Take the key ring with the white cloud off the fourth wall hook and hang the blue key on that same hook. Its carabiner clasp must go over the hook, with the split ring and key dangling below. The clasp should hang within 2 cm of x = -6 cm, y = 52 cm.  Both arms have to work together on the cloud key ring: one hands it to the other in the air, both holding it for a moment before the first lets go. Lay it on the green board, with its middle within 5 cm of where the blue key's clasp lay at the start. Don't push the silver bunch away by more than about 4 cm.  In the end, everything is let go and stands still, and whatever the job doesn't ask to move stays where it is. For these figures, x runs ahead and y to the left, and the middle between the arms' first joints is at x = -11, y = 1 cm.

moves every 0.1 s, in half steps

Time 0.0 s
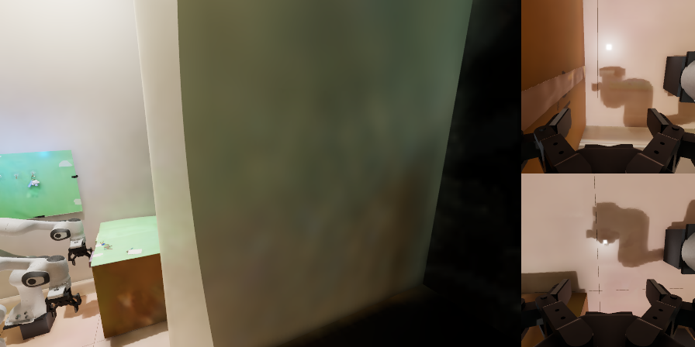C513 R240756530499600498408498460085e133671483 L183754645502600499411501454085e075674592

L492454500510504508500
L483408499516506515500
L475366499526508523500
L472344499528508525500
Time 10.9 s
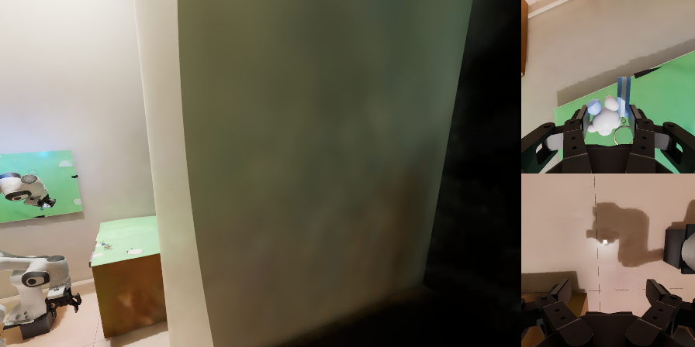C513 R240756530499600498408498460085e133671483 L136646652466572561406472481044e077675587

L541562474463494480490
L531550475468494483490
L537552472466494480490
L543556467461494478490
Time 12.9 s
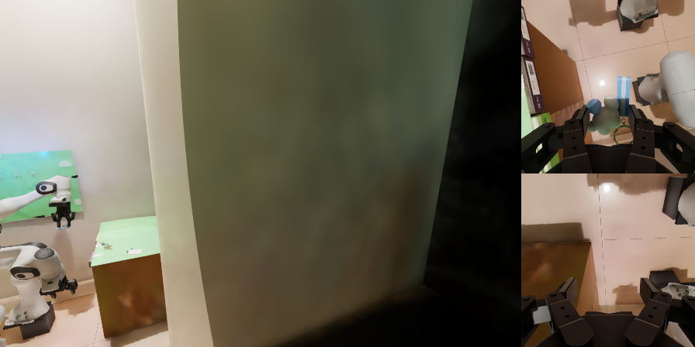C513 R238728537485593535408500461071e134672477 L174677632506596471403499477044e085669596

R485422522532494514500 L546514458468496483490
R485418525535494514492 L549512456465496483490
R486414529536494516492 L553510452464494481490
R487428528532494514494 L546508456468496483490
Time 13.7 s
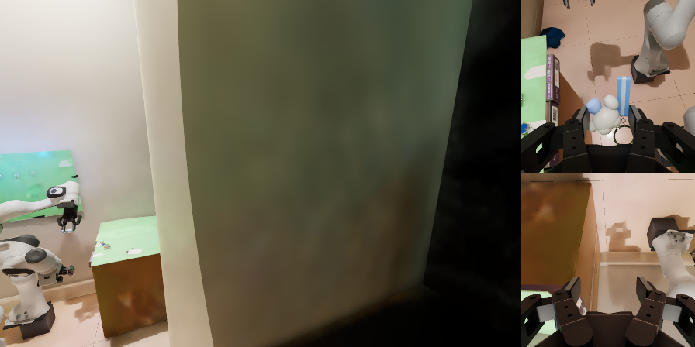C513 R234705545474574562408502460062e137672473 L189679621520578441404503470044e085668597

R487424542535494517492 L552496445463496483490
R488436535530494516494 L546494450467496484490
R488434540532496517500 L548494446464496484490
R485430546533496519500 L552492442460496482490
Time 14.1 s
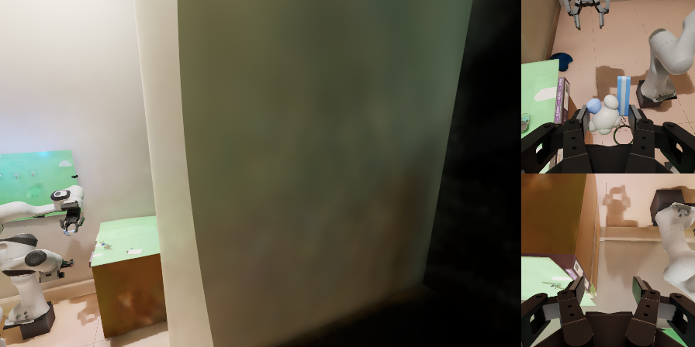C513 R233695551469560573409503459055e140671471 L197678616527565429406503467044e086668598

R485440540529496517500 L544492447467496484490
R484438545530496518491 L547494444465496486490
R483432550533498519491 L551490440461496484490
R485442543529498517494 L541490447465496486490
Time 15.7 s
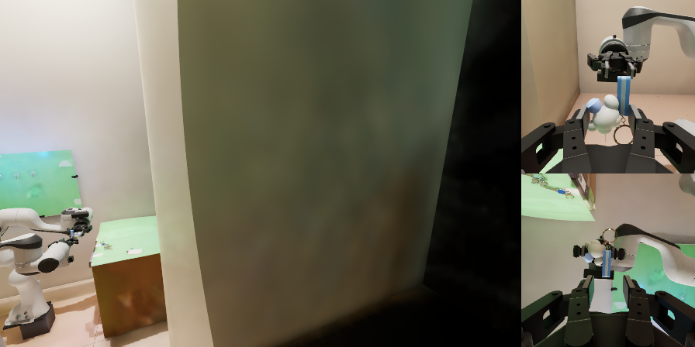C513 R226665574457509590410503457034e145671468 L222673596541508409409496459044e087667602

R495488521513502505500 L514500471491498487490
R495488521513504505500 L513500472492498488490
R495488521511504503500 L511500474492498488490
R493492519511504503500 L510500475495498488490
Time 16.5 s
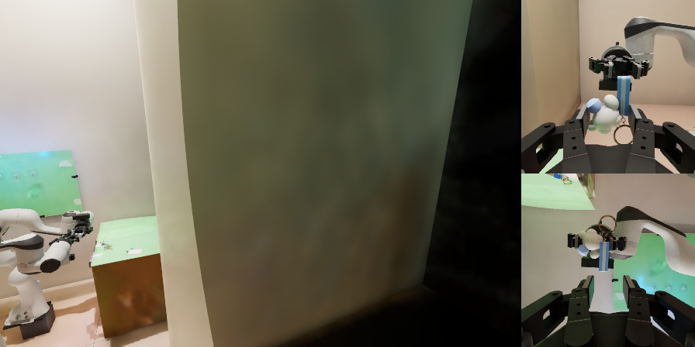C513 R225662577457503590410502457034e146671467 L224673594542501409409496458044e088667603

R497502508 L499500484502500490490
R497502508 L499500484502500490490
R495504507 L499500484502498493490
R494504503 L498502489
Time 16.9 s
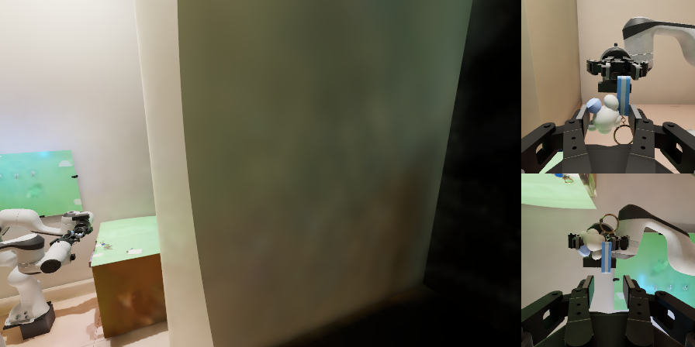C513 R226663578457501590410503457034e146671467 L225673592542500409409499458044e088667603

R494502500 L496500493
R497498497 L493498498
R497498497 L496498501
L496498501
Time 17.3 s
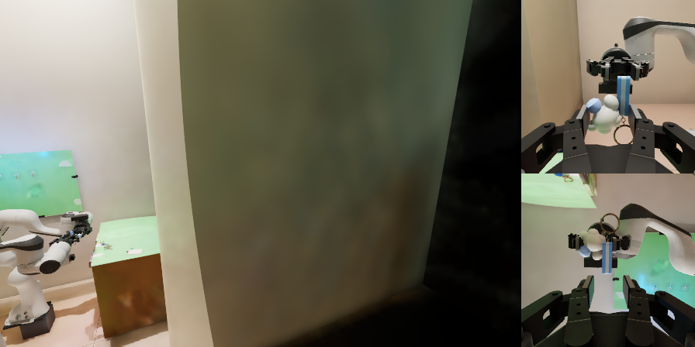C513 R225663578458501591409504458034e145672466 L224673591543500410410500457044e087667602

hold
hold
hold
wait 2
R495500521
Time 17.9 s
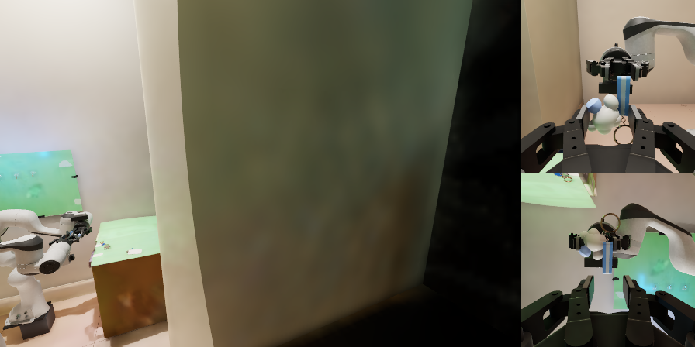C513 R225663578458501591409504458034e145672466 L224673591543500410410500457044e086667602

R485502538500500503500
R481502547
R482504543498500504500
R486502535
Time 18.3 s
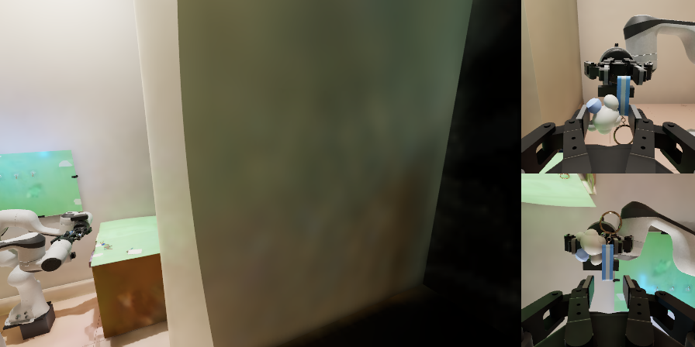C513 R222663584458501591409503458034e145671467 L224673591543500410410500457044e086667602

R490500528
R493498522
R493498519
R493500519
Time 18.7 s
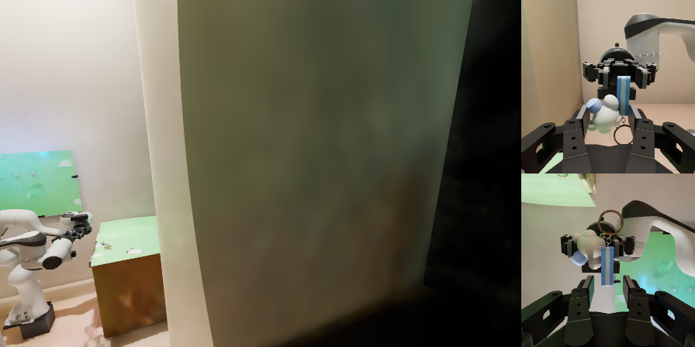C513 R220663587458500591409502458034e145671467 L224673591543500410410500457044e086667602

R493500519
R493500519
R495498515
R498498510
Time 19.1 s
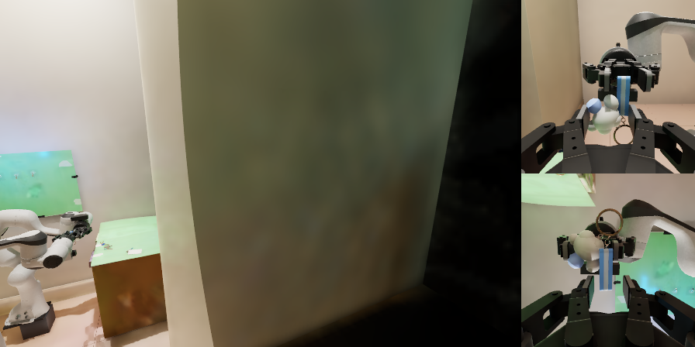C513 R219663590458501591409502458034e145671467 L224673591543500410410500457044e086667602

R503498506
R503498503
R503498503
R503498503
R503500503
R503500503499498501466
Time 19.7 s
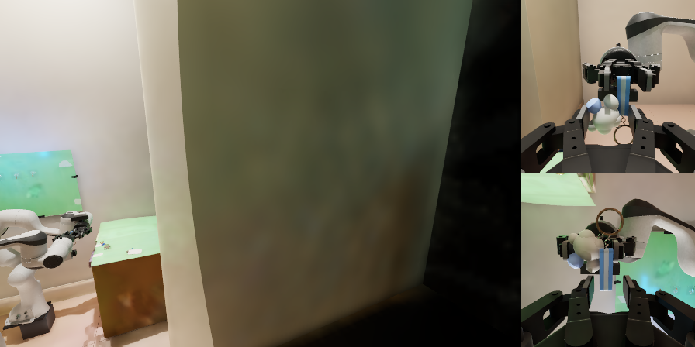C513 R219663590458500591409502458033e145671468 L224673591543500410410500457043e086667602

R503498503499498501466
R501498501499498501469
R500496500500498500478
R499494499500498500486
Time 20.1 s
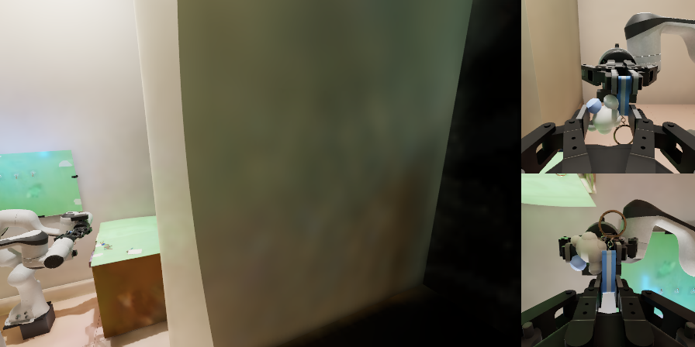C513 R220664590459500591409502459013e145671468 L224673592543500410410500457043e086667602

R497494497500498500487
R497496497500498500487
R497496497
R497498497
R497498497
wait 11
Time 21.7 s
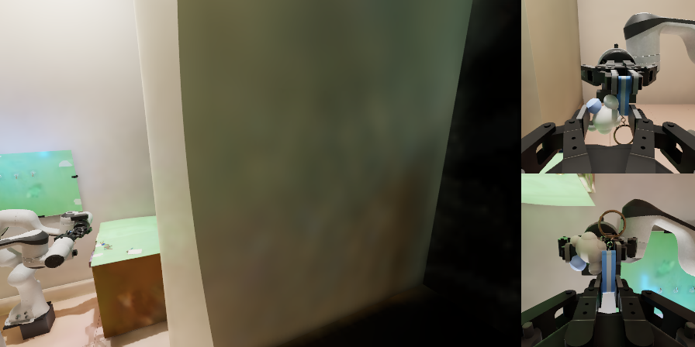C513 R220663590458500591409501458013e146671468 L224673591543500410410500457043e086667602

hold
hold
L501502501500502500522
L501502501500500500522
L501502501500500500522
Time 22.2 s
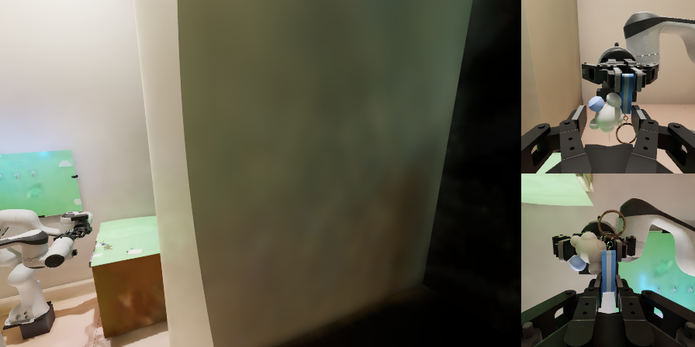C513 R219663590457500590410502457013e146671468 L224674591542500409409499458056e087667602

R503502500 L500500500500500500514
R507508502 L497494500500500497505
R510512505 L494490500
R510512505 L493490498
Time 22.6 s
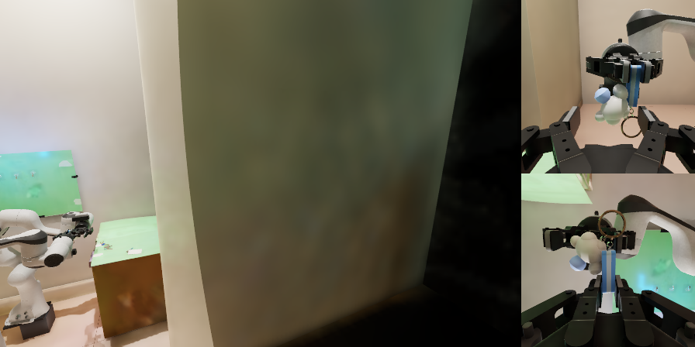C513 R218662590456500590410502456013e145671468 L225674592542500409409498458065e087667603

R510512505 L493490498
R510510505 L493492498
R507508505 L496496498
R506506503
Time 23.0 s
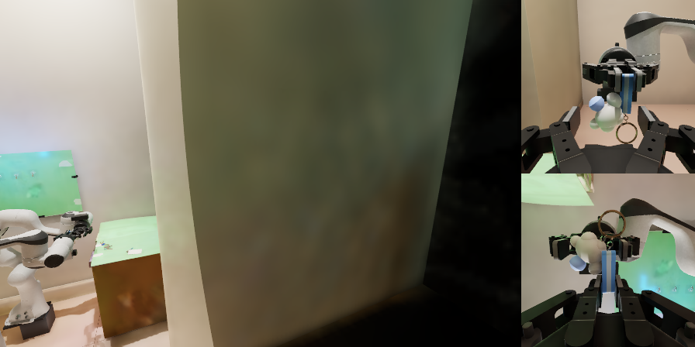C513 R219663590457500590410501457013e146671468 L224673591542500409409500458065e087667602

hold
L490504525503502500500
L481506550
L484514569520506504500
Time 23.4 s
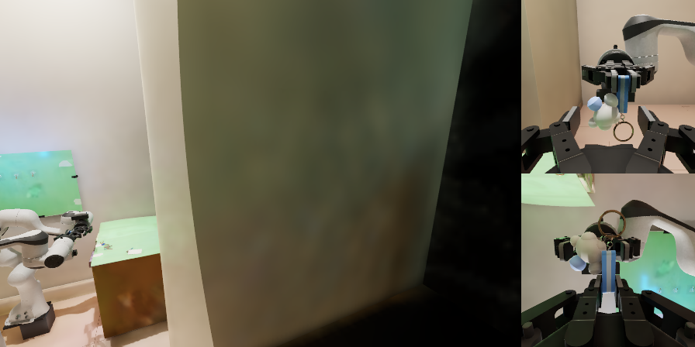C513 R220663590458500591409501458013e146671468 L223673594542501409409500458065e087667603

L493522576535508509500
R510508496492492488490 L506526573546512509500
R522516491483486478490 L518526567550514514500
R533520486476478468490 L524528565552514515495
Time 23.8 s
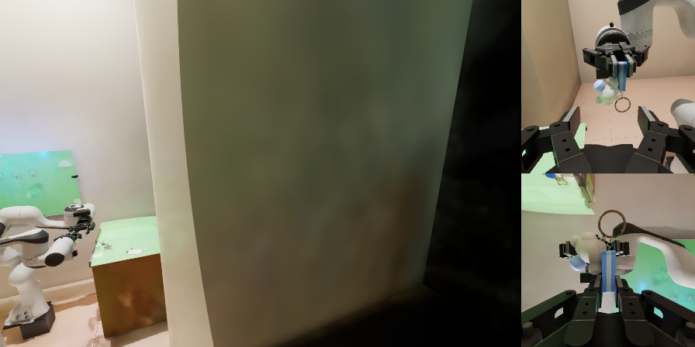C513 R220666589456508589410504456013e147670469 L221676604538521410408505462064e091666605

R543516485475472463490 L527530565552514515495
R549518488475470463490 L525528566552514515500
R550520493474468462490 L524528568552514515500
R548524494474468462490 L524526568552516515500
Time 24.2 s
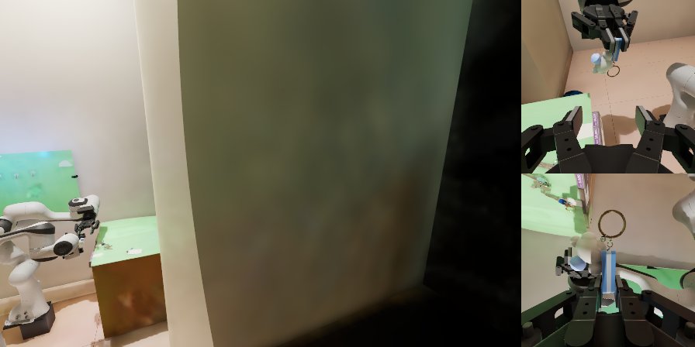C513 R226670586450529582417512445013e155666475 L222680612530546416405508470060e099664608

R548524494472466460490 L524526568553516514500
R547522492474466462490 L524526568553516514500
R547522490472466463490 L524526568553516514500
R547522487471466462490 L524524568553514514495
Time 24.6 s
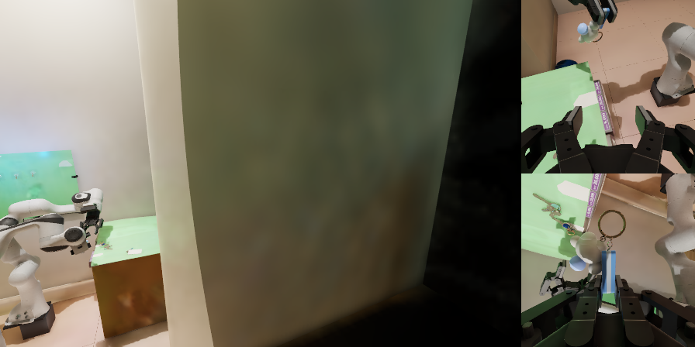C513 R232674584448550569428518433013e163664484 L224684621522567429403509478059e107662611

R547522487471466462490 L523522571552514512495
R548522484471466462490 L522522569552514512500
R548522484472466463490 L521520570552516512500
R548524484471466465490 L521520568552516512500
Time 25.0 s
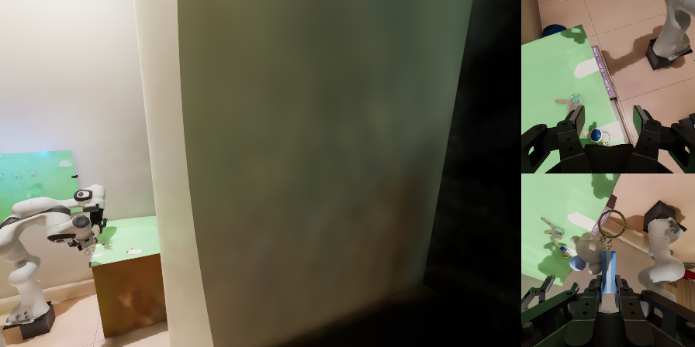C513 R239679581452569554441520422013e170663491 L226688630513584448401507487055e114662613

R548524484471466465490 L521520568552514512500
R546524482468468464490 L520522563552514512500
R545524484468468464490 L520522558552514512500
R540524485469468466490 L519526548550514511494
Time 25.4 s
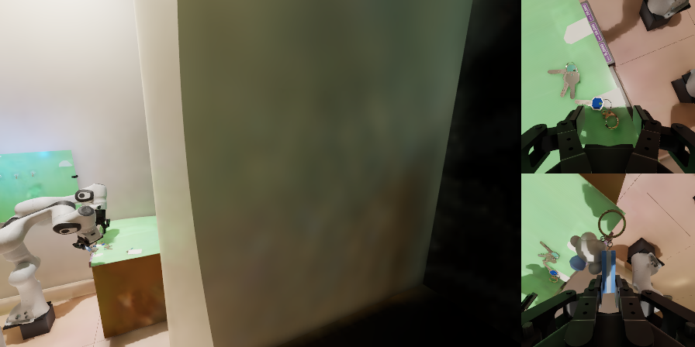C513 R246683578461585536455517412013e175663497 L226693639504595471400503495054e118662614

R536520486472470469490 L521528538546514509494
R527516489477474478490 L523524528539512505500
R520512490481478482490 L523522520532508503500
R516510491484480488490 L519520515527506500500
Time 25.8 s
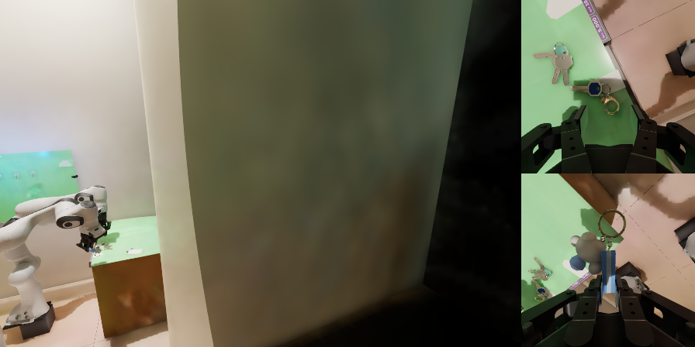C513 R251686577471593524466513407013e177663501 L227696642498599488400498501049e120663613

R513510491485482489490 L516522512524506500500
R510510491486484491490 L514524509521504500500
R510510491486484491490 L512524508521504500500
R509510492486484491490 L511524506523504498500
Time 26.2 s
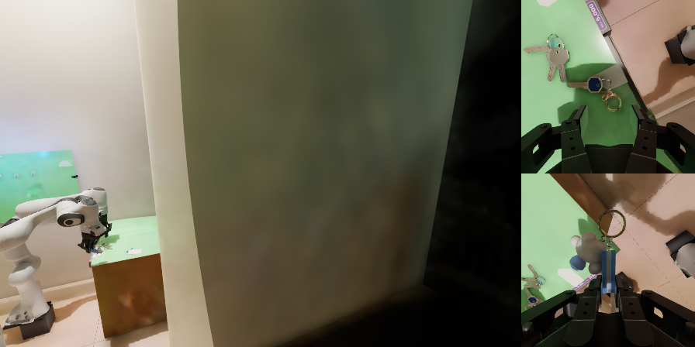C513 R253687576475595517471510405013e178663503 L228699643495600496400495503049e120663612

R506506495489486494490 L510516505519504497500
R503504497493490498490 L507510502513502496500
R501502499494492500490 L506504503510500496500
R501502499496492501490 L506500503509500495500
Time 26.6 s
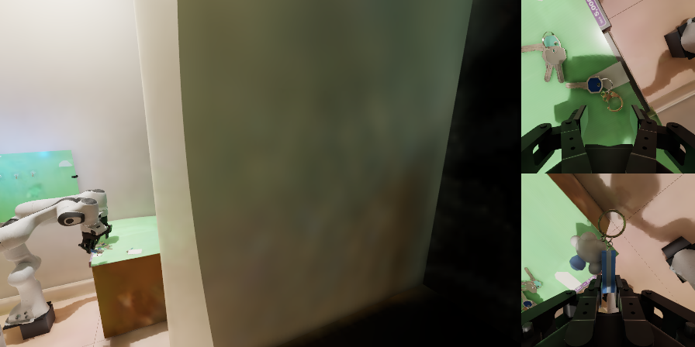C513 R254687576477596515473508404013e178663503 L228701643494600500400494504049e120663612

R501502499496492501490 L507500505509498495500
R499504499496492501490 L506500503509500495500
R499504499497494503490 L506502500506498495500
hold
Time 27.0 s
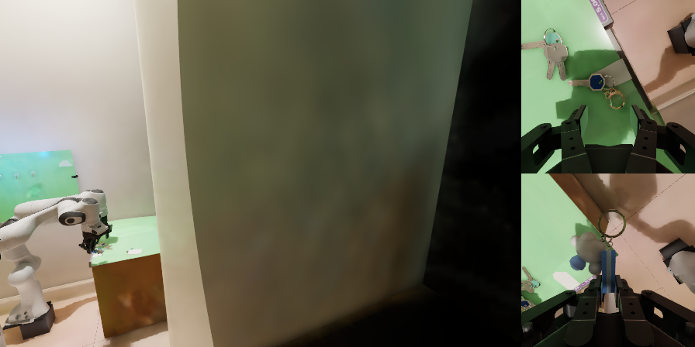C513 R254688576477596513476507403013e179663504 L229701643496600503400496505049e119662611

hold
hold
hold
hold
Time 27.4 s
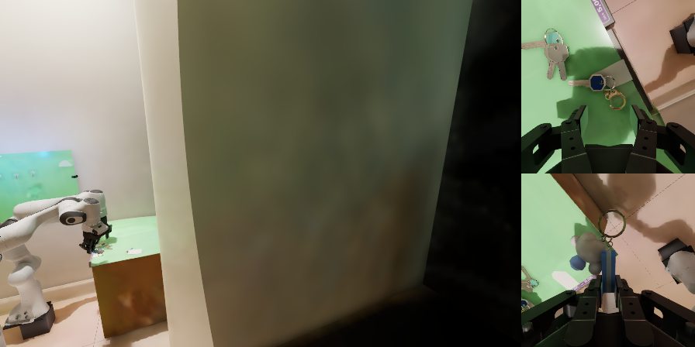C513 R254688576476596512477506403013e179664505 L229701643497600503400497504049e118662611

hold
hold
hold
hold
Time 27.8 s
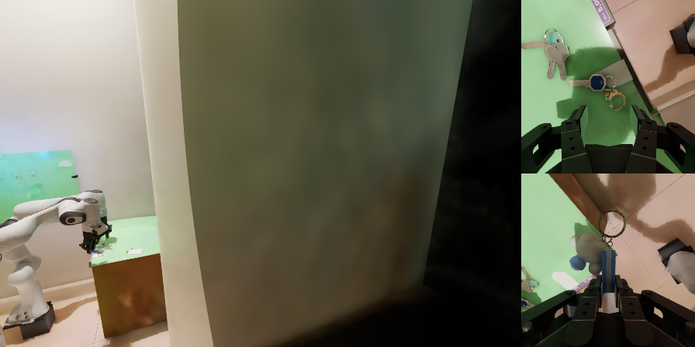C513 R254688575476596512476507403013e179664505 L229701643497600503400497503049e118662611

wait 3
L493508501
L487516501
L482522501
L479522500
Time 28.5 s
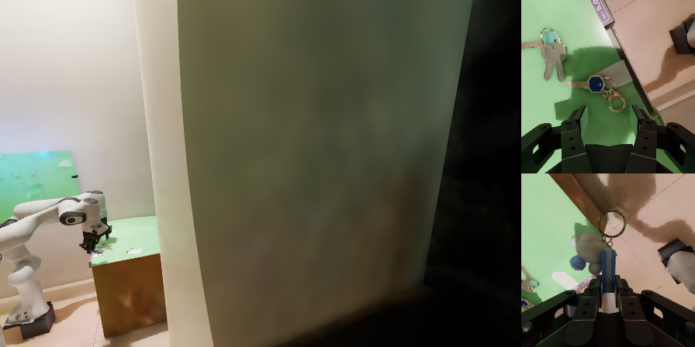C513 R254688575476596512476507403013e179664505 L228703643496600503400496503049e118662611

L479516500
L482516501
L486516502
L489518502
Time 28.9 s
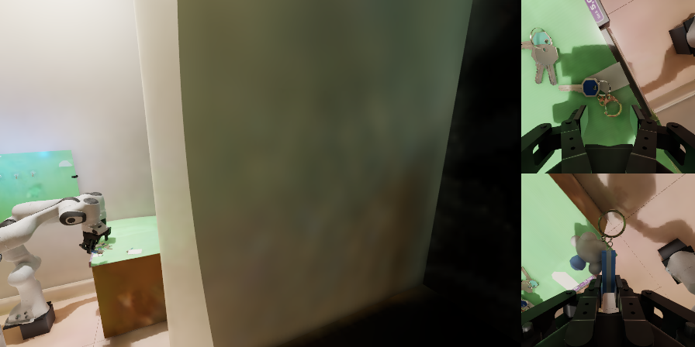C513 R254688575476596512476507403013e179664505 L227706643496600503400496503049e116662610

L491520502
L493514504
L493508504
L493502504
